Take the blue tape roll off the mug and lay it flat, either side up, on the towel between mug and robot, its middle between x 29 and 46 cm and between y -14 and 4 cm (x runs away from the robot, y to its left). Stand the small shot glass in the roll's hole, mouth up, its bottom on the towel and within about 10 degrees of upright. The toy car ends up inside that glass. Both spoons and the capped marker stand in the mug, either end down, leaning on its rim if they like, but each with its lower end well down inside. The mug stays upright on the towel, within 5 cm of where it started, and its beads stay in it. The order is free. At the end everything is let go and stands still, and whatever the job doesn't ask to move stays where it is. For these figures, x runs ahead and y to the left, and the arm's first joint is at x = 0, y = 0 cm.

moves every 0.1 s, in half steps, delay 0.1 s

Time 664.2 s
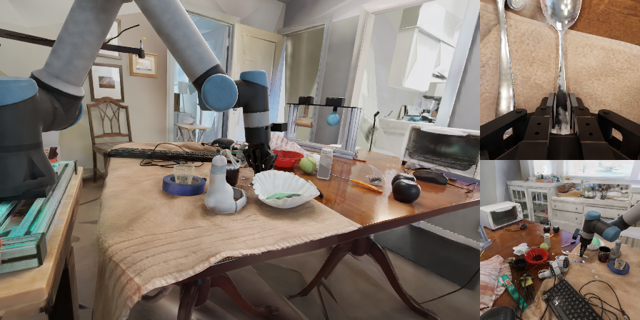C514 R518554426516599502561492421013

R500470500
R503464501
R503462501
R504472500
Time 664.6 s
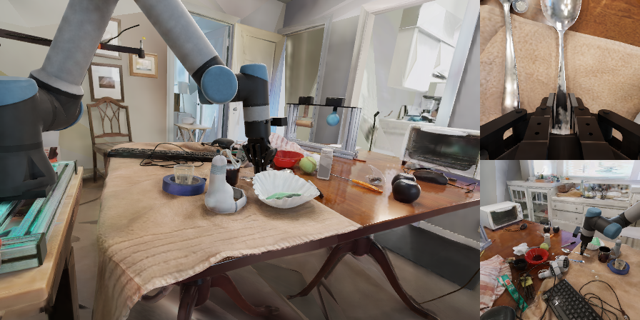C514 R518550426515599502561492421013

R504472500
R507470501
R507460501
R504460500
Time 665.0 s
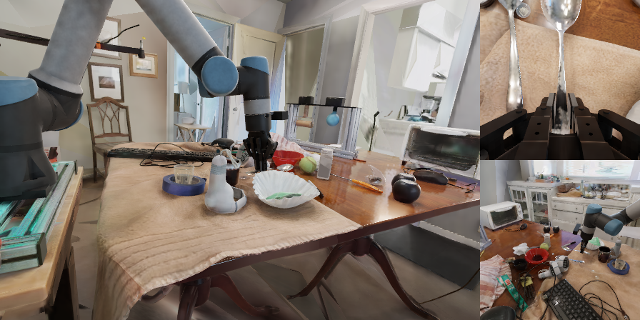C514 R518545426515599502561492421013

R504460500
R504462500
R507460501
R505460502
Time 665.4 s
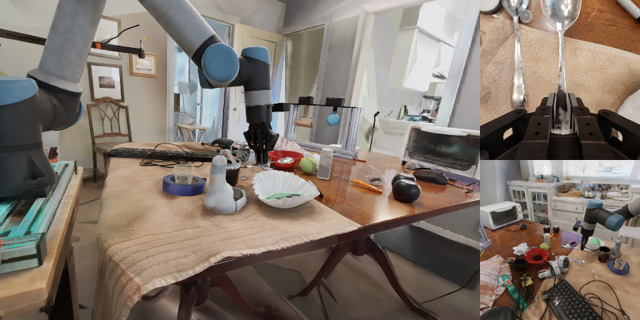C514 R517539426515599502561492421013

R507466501
R504480500
R504490500
R504494500
